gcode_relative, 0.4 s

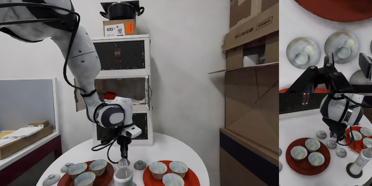R 533 -82 65, 0 2 -100, 86 51 1, 45. Camera 25 -382 459, 92 37 -6, 37 -93 -4

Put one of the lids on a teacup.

G91 G1 X0.6 Y1.2 Z-14.5 A-0.3 B-0.1 C0.1 S45.0
